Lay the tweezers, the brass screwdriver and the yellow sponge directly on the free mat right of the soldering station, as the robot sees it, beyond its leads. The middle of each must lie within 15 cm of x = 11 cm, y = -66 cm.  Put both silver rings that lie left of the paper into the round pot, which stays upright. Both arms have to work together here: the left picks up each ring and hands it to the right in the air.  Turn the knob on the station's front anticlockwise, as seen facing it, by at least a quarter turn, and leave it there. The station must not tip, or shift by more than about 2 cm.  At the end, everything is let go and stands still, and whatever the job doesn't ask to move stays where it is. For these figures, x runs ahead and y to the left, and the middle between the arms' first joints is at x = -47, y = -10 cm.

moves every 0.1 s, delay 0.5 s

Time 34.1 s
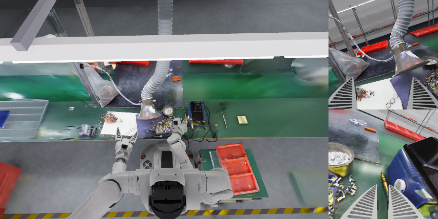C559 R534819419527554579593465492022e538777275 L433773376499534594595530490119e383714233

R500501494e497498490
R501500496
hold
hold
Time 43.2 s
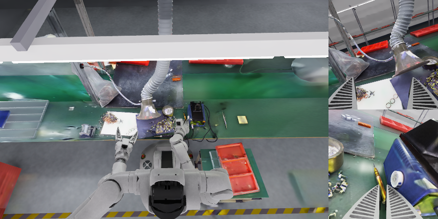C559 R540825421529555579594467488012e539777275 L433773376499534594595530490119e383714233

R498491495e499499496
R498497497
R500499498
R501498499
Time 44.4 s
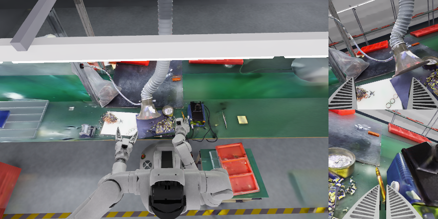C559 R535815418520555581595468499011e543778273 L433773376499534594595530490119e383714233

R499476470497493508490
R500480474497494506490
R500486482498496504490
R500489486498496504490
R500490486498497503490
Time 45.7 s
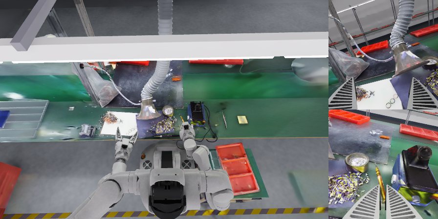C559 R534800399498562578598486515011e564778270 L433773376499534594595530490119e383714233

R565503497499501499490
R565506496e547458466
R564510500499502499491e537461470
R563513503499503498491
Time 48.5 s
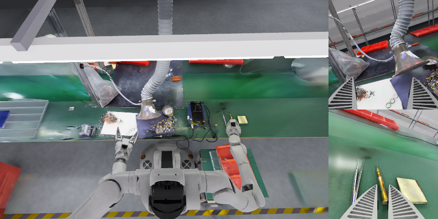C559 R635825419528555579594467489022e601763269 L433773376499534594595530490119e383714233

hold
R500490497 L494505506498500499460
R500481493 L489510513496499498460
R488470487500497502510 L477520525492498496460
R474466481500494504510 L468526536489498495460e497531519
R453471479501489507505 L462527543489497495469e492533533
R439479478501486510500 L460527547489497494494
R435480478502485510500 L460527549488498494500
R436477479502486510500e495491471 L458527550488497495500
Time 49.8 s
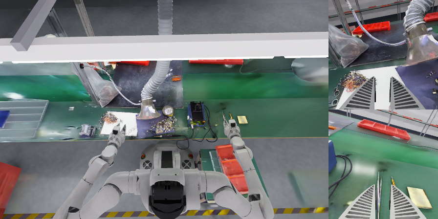C559 R616807411509555583597478504031e604757256 L416791394501556583598514489032e379726249

R458482487502490507500 L440515523485494499500
R471487491502493505500 L433508518486493501500e502484550
R487492496501497502500 L433502514487493502500e505497545
R496495499 L441502511487492500500
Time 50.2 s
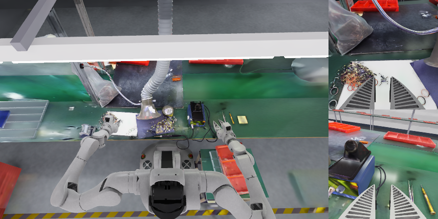C559 R590797403484552584597492524031e603753247 L401806410504572570600502492032e373724273

R499497500 L456496512491493499500
R499498500 L472490515496496499500
R499498500 L488493510
L497493507
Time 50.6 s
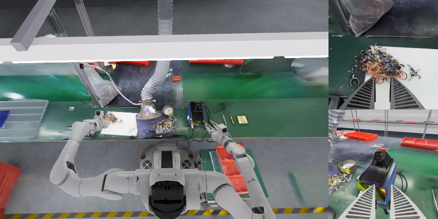C559 R575791398469548582593499536031e603751243 L375821412500589546600500500032e373715296

L500498502
hold
hold
hold
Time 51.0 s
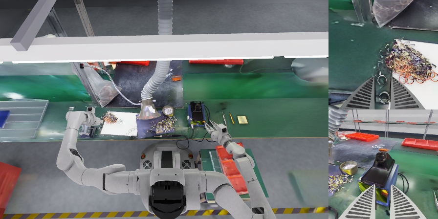C559 R574791398468548582593500536031e603751243 L362821414498593537600500506032e375715308

L500507499
L500513499
L501515501
L500514501
L501510501
L500506501
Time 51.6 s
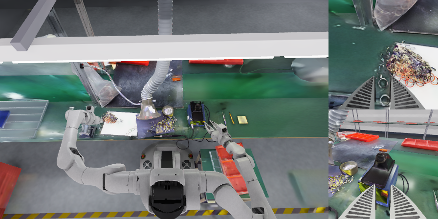C559 R574790398468548582593499536031e603751243 L361821415498593537600500506032e375715309

L500505501
L500504501
L500501502e500496502
Le500495502
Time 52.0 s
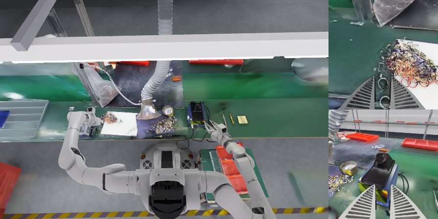C559 R574790398468548582593499536031e603751243 L362826415498593537600500506032e376717310

L499499502501499500486
L500500501500499500486
L500501501500500500494
hold
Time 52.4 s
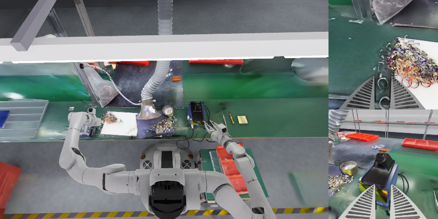C559 R574790398468548582593499536031e603751243 L362828415498593537600500506032e376717310

hold
hold
L501490500
L503480500
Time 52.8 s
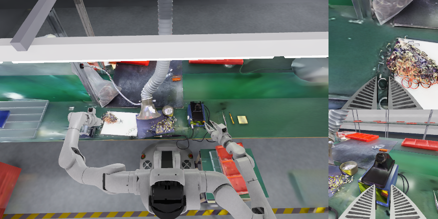C559 R574790398468548582593499536031e603751243 L362828415498593537600500507022e376717310

L504475500
L504475500
L502483501
L501493501
L501497500
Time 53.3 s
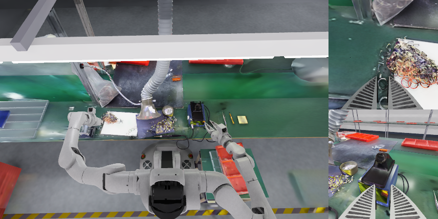C559 R574790398468548582593499536031e603751243 L362824415498593537600500507022e376716310

L501498500
hold
hold
hold
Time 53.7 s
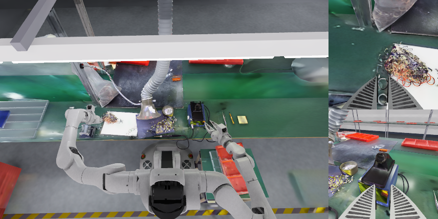C559 R574790398468548582593499536031e603751243 L363819415498593537600500507022e375714309

hold
hold
hold
R491499499502498500500 L509496501502500500500
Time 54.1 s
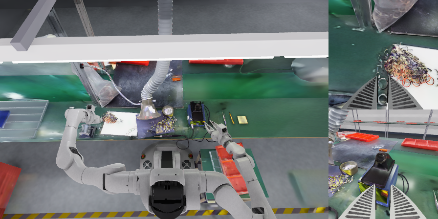C559 R574790398468548582593499536031e603751243 L363818415498593537600500507022e375713309

R481499498503495500500 L517492502504501500500
R461497496505490500500 L533489501507502501500
R447496495508487499500 L546485501509502501500
R438494495509485499500 L555488494509504499500
R435493495510484499500 L557488490509506497500
R434492496511483498500 L556488481508508494500
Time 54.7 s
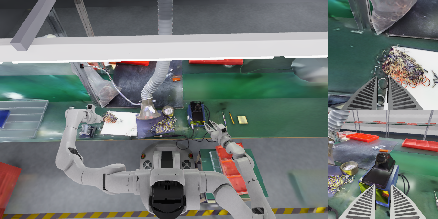C559 R571790397466546582592499538031e602750243 L367815416498591540600499506022e374713305

R435492496511483498500 L556489473507509490500e499529457
R435491496511483499500e498515520 L557494462505511485500e502537452
R435491496511484499500e496519524 L556491458504512481500
R436490498511484499500 L553488458504513481500
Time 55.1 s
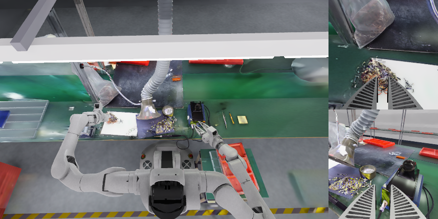C559 R547789394450538578583493556031e602751244 L388803420502583556600497501022e372715294

R436490498511484498500 L552485459505513481500
R437490500511484498500 L548483462505512482500
R436489501512484499500 L544482466505511483500e507506468
R437489505512484499500e478527543 L531486477504507488500e505502478
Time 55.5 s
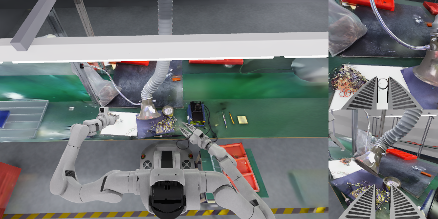C559 R519788391433528569568484572031e602756251 L411793410526572564596479484022e373722277

R437488506512484499500 L519493484503504492500
R436487509512485499500 L508496493502502496500
R435488510511485499500
R438488510511486500500 L498500501
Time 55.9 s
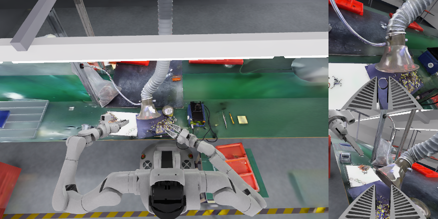C559 R492787388419521555549473583031e599764264 L432784396556556561583457464022e375728263

R442489510511487500500 L498500501
R457491507508490500500 L498500501
R470491506506493500500e475504525
R484496502503496500500e485502512
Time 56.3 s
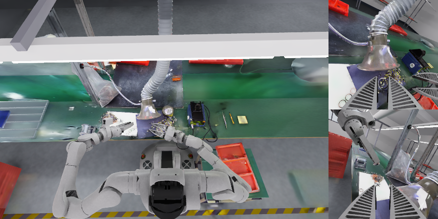C559 R465786388409517537529462588031e588772282 L437782391562551560578452460022e377729259

R493498499
R498501498
R498501497
R498500497
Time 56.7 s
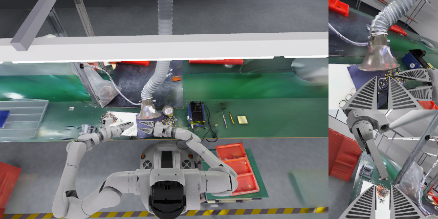C559 R447783391404513526517453586031e577776296 L437782392562551560578453460022e377729259

R499500498
hold
hold
hold
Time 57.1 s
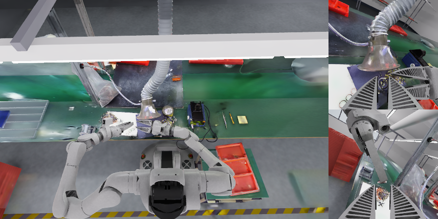C559 R446783391404513525516452586031e575776298 L437782392562550560578453460022e377729259

hold
R494502502
R489503504
R488501505
R491499505
R493500505
R494501505
R495501504
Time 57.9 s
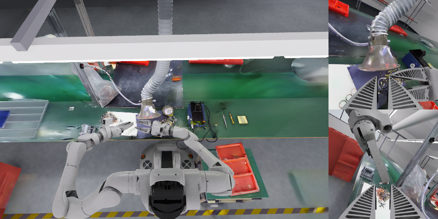C559 R443784390404513524515452586031e573776299 L437782392562550560578453460022e377729259

R496500504
R495500504
R497501504
R499501504
